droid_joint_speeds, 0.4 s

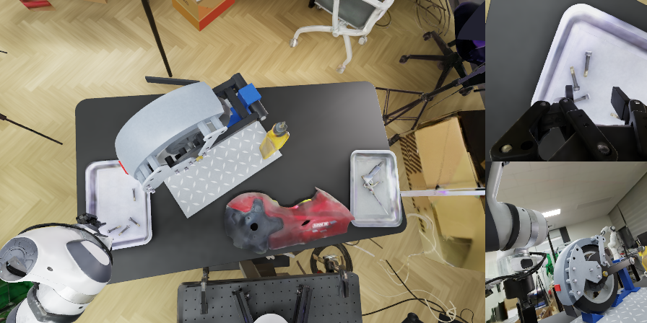R joints 56 34 -7 -110 10 144 110, 407 475 112, -2 1 -100, 93 37 -1, 49. Camera 461 135 904, 15 -15 -98, -13 -98 13

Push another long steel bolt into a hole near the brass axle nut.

[0.02, 0.10, 0.00, 0.09, 0.01, 0.01, 0.05, 0.44]
